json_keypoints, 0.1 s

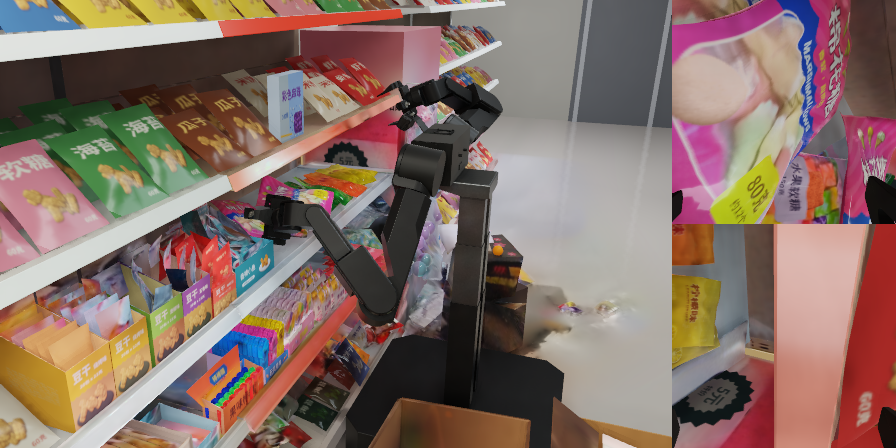R 262 -296 282, 92 0 -40, 40 3 92, 99. L 401 303 60, 77 -52 -37, 10 -47 88, 84. Camera -393 1723 644, 36 -87 -34, -92 -38 0
{"right": {"points": [151.9, -296.2, 329.9, 238.3, -298.0, 227.3, 285.8, -294.2, 336.9]}, "left": {"points": [308.9, 365.8, 104.8, 406.6, 278.9, 105.9, 395.9, 327.7, 15.0]}}

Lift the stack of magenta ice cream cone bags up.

{"right": {"points": [151.9, -296.2, 329.9, 238.3, -298.0, 227.4, 285.7, -294.2, 336.8]}, "left": {"points": [316.4, 362.9, 100.8, 414.6, 276.2, 103.9, 403.9, 324.6, 11.2]}}
